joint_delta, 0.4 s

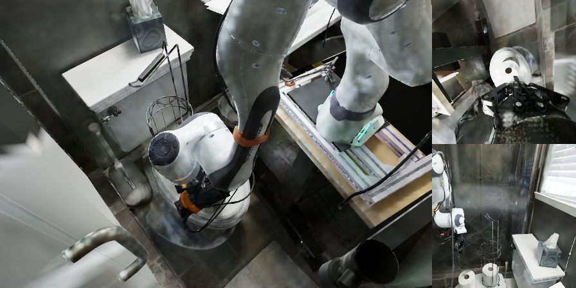R joints -1 33 -3 -126 -8 145 100, 472 -53 359, -24 -9 -97, 97 -10 -23, 0. Camera 601 274 1161, -26 -46 -85, -87 48 0

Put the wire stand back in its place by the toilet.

R460376538509484319264501
